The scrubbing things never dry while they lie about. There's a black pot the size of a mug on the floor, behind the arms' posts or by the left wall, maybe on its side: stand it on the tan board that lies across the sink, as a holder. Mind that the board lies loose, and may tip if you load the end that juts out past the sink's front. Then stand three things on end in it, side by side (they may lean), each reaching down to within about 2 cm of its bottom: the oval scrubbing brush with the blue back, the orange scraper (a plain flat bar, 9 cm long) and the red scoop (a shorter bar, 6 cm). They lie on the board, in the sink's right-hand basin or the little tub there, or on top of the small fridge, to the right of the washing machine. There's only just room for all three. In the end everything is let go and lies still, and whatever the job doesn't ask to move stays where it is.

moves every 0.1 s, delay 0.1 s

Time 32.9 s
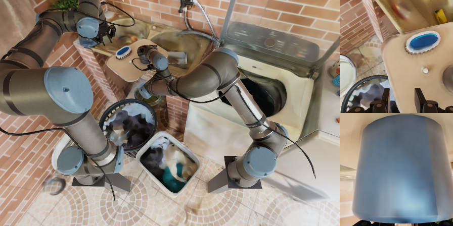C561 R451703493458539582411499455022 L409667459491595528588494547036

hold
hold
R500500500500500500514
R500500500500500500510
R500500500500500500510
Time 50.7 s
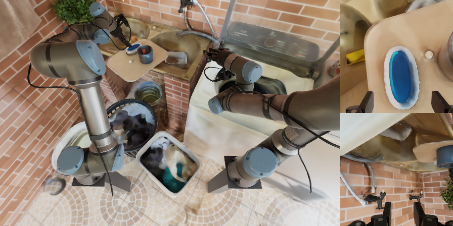C561 R544665439458539582411498455032 L426706503534590528557504418087

L499508501497496496500
L499505500
L500502500
hold
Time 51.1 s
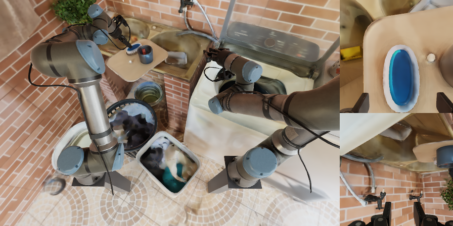C561 R544665439458539582411498455032 L426707503536589527560500420087

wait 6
L501506502
L503511503
L506517505
L507518506
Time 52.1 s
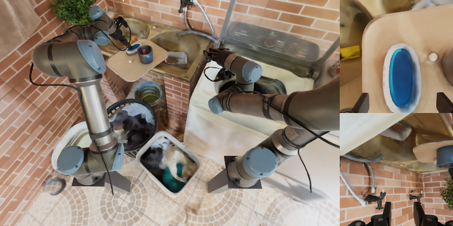C561 R544665439458539582411498455032 L426711504536589526560500420087

L508520506
L507519506
L507518505
L506516505
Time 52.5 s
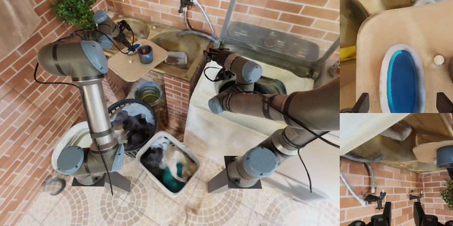C561 R544665439458539582411498455032 L429718506536589526560500420087

L506512504
L505510504
L503506503
L502505502
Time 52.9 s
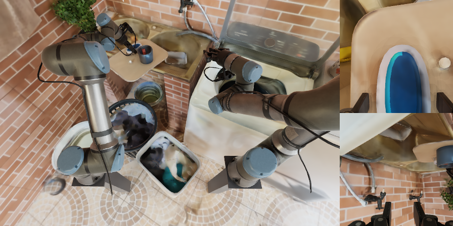C561 R544665439458539582411498455032 L431722508536589526560500420087

L501501501500500501460
L501500501500500501460
L500499500500500500460
L500500500500500500460
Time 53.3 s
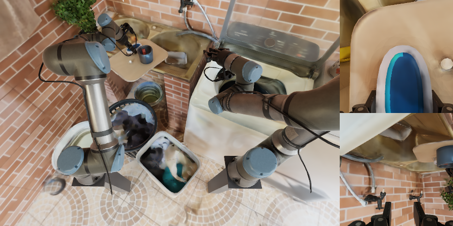C561 R544665439458539582411498455032 L431723508535590526560500420059

L500501499500500500460
L500501499500500500460
L500501499500500500460
hold
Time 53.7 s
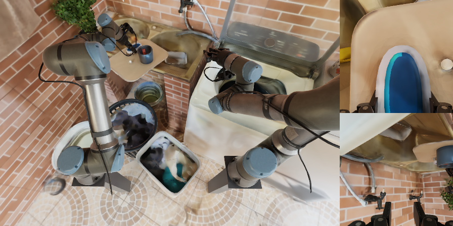C561 R544665439458539582411498455032 L431723508536590527560500420059

hold
L499492499
L499484499
L498469500502503503490
L496459501504505506490
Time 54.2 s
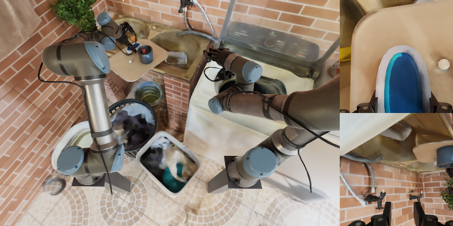C561 R544665439458539582411498455032 L431719508535590526559500419059

L493451499507510513490
L492449497509513517490
L494448494511519521490
L497449491511521523490
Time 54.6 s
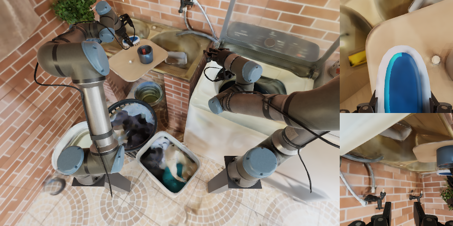C561 R544665439458539582411498455032 L428701507522593531544519412059

L504455487509524525490
L510459485508525526490
L518469483507526527490
L522474482507527527490
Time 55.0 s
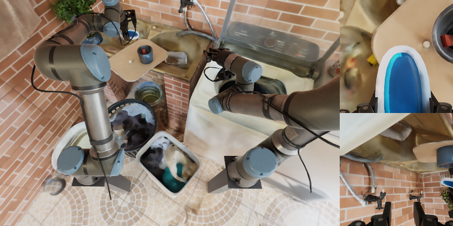C561 R544665439458539582411498455032 L430687502502593537505537407059

L525481481506527527490
L526483480506526527490
L526486480507525528490
L524487481508524528490
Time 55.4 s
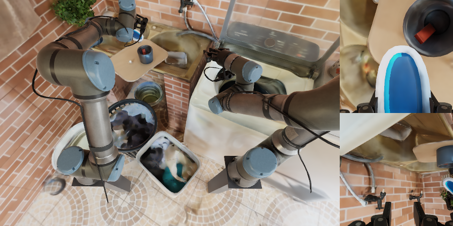C561 R544665439458539582411498455032 L440681495484587547461538416059

L522488483509523529490
L521489484510521530490
L522492484510519531490
L523495483510518531490
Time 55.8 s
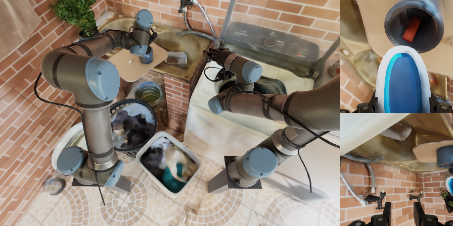C561 R544665439458539582411498455032 L449677488467567566424523439059

L524502482509515529490
L523505481508512527490
L517507484506507520490
L512506488504505514490
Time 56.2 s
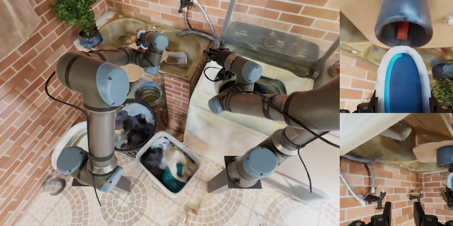C561 R544665439458539582411498455032 L456679482459549577413502452059

L506503494502502506490
L503501497
hold
hold
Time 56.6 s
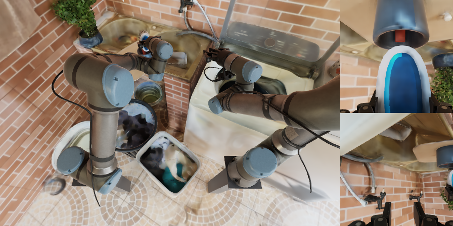C561 R544665439458539582411498455032 L457679481458546578412500453059

hold
L497501506
L494501512
L491505517
L490508517
L492515513499501500490
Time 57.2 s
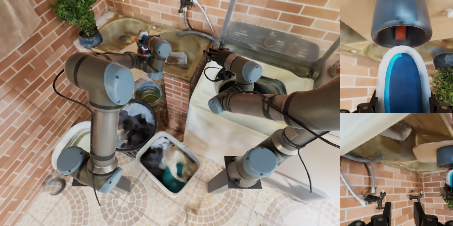C561 R544665439458539582411498455032 L454681485458546578412500453059

L494519510
L498525505
L499528503
L499527501
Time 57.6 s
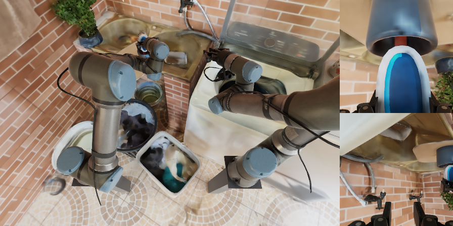C561 R544665439458539582411498455032 L453689488459547578411499453059

L499526501
L498522502
L498519503
L498513503
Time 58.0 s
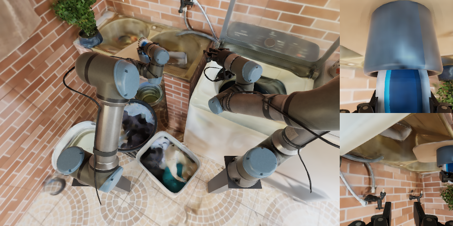C561 R544665439458539582411498455032 L453697489459547578411499453059

L499510502
L499506502
L499504502
L499502501
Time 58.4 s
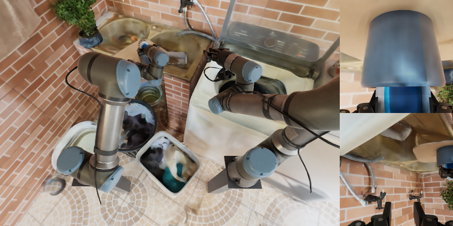C561 R544665439458539582411498455032 L452700489459547578411499453059

hold
hold
hold
L500500501500500500520
L500500501500500500520
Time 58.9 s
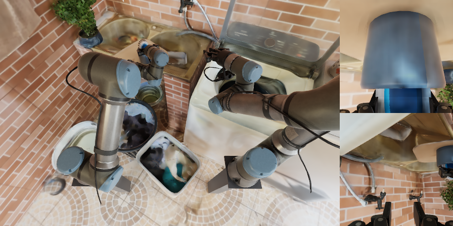C561 R544665439458539582411498455032 L452700489459547578411499453059

L500500500500500500520
L500500500500500500512
L502496496
L505492492
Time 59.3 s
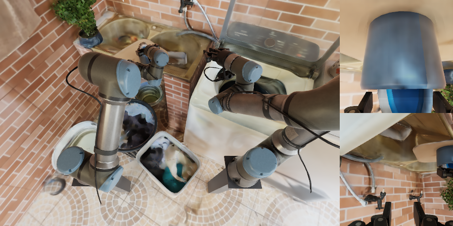C561 R544665439458539582411498455032 L453700489459547578411499453079

L508485485
L510481482
L510472478
L509467476
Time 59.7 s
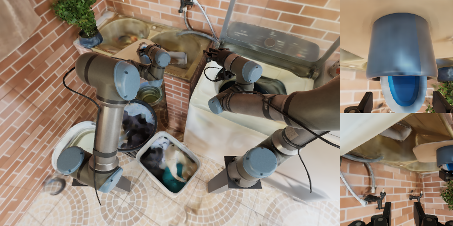C561 R544665439458539582411498455032 L456693482458547578411499453079

L498456476501501498500
L488450478500501497500
L471445484500501497500
L461444488
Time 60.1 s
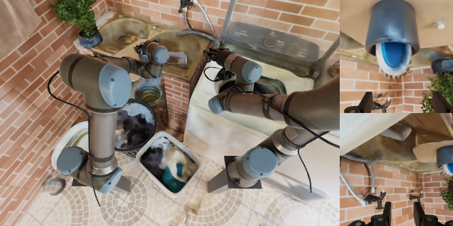C561 R544665439458539582411498455032 L452678475461548578411501454079

L450445492
L447446493499499501500
L446447494
L447446493500499502500
